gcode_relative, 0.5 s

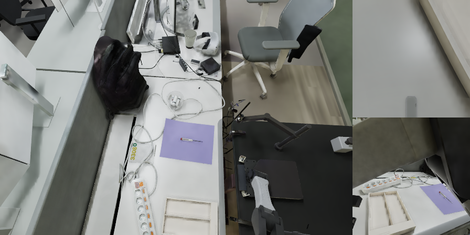R 197 394 13, 51 -27 -82, -45 -89 2, 18. Camera 415 208 1155, 2 -45 -89, -100 -6 0

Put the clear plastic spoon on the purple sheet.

G91 G1 X-3.4 Y-6.1 Z30.0 A0.2 B0.0 C0.1 S0.0
